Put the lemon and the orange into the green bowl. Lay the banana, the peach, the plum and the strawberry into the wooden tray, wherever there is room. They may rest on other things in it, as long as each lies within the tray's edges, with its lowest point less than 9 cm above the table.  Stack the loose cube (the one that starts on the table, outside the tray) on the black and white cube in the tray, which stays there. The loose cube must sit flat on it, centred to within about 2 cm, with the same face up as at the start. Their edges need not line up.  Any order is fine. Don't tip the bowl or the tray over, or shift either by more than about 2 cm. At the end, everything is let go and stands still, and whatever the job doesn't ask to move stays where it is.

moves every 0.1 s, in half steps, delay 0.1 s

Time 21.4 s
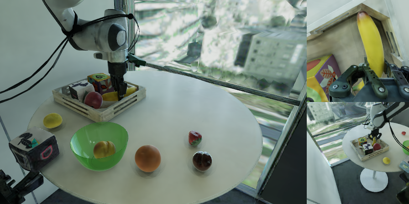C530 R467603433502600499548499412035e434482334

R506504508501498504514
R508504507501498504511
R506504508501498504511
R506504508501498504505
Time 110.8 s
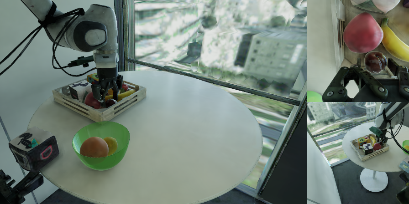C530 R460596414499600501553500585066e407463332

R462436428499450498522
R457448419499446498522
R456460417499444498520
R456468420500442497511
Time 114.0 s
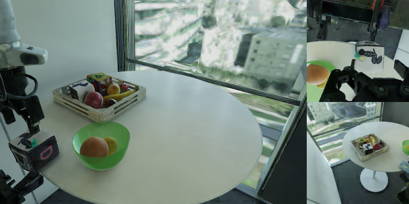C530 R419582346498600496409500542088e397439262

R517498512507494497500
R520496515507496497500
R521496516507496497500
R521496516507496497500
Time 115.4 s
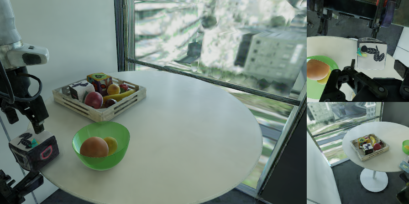C530 R421582348500600501408499540088e397439263

R498556507
R497558505
R494558505
R493554503
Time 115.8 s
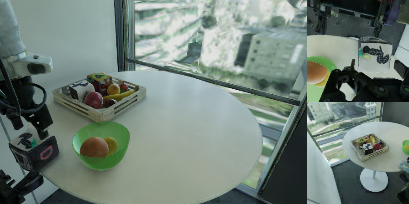C530 R422589348501600501408500539088e399438272

R493548503
R493538503
R493532503
R492526506
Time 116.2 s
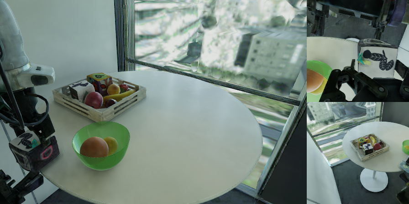C530 R422594348500600501408500539088e400439280

R492524506
R492522506
R493514503
R493504501
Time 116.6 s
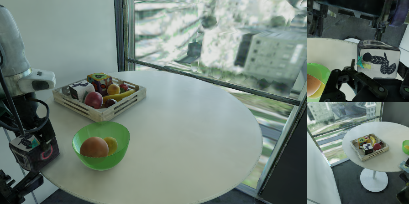C530 R422597348500600500408500539088e400439284

R491500502
R493498503
R493498503498500501460
R493498503498500501460
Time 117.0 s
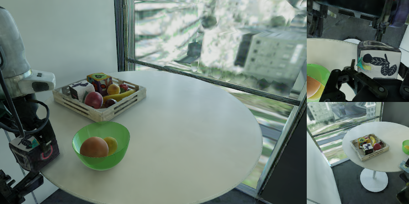C530 R422597347500600500408500539085e400439285

R493498503498500501460
R493498503498500501460
R493498503498500501460
R493498503498502501460
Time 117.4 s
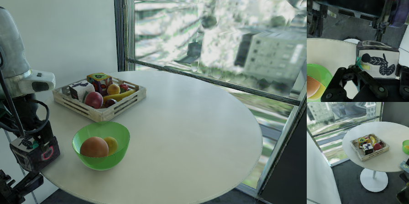C530 R421597348500600500408500539072e400439285

R496498501498502501460
hold
hold
hold
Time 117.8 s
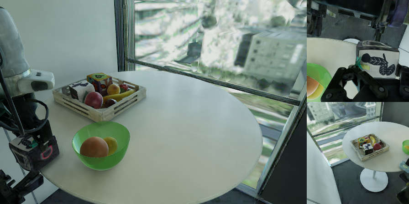C530 R421597348500600500408500539072e400439285

hold
hold
hold
hold
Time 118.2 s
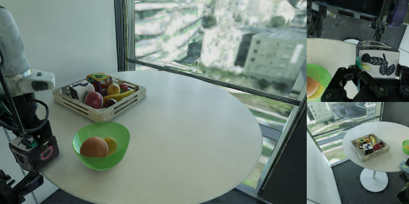C530 R421597348500600499408500539072e400439284

hold
R497484500
R496466495
R498446517502502499490
R503430539503504497490
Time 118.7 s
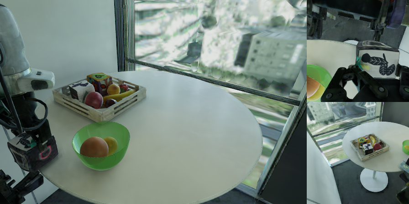C530 R420596348499600498408499540072e400439282

R509430562503506497490
R512436575502508496490
R514448584500508497490
R511460589499510498490
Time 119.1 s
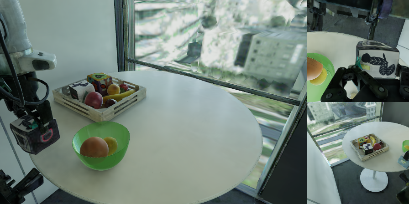C530 R422584357499600500410499544072e399438275

R507470595499510498490
R510478598497510497490
R509488601495510497490
R511492602495512497490
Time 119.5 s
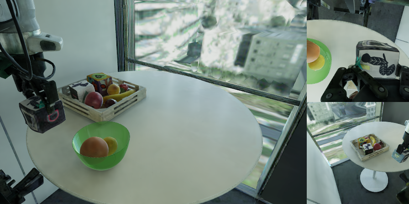C530 R422577370499600502412498548072e398438279

R513496605495512497490
R512498606496512498490
R513500608496512498490
R513500608496512498490
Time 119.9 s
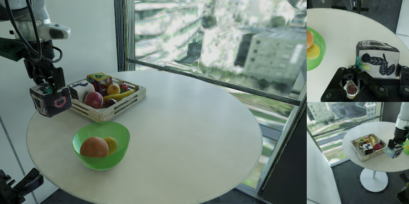C530 R423573384499600502416498554072e398439288

R513500608496512498490
R513502608496512498490
R513502608496512498490
R511502609496512498490
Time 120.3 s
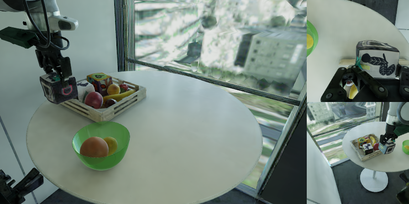C530 R424570397499600502419498559072e398442298

R513504611496512498490
R513506611496512498490
R514508612496512498490
R514510612496512498490
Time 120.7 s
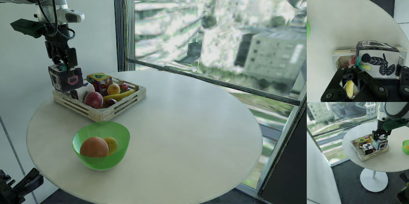C530 R425566411499600501423498563072e397445308

R512516614496512498490
R514520612496512498490
R512524585497508500490
R512534578497508500490
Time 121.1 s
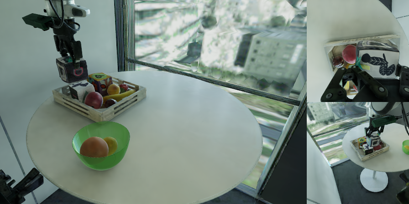C530 R426564425500600501426499567072e397450317

R513538570497508500490
R511536555497506500490
R511546542
R510552531
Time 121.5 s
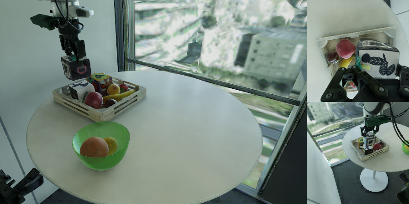C530 R426566432500600501428499569072e397454323

R509550521
R508548517
R509546514
R509542511
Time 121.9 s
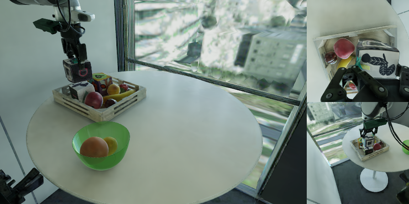C530 R426570433500600499428501569072e397456326

R509544514
R509544514
R510542515
R510536512
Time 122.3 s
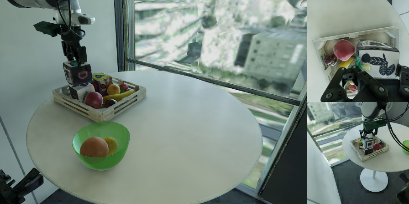C530 R426572432500600498428501569072e397457327

R510528512
R510526512
R510524512
R510524512504502499516
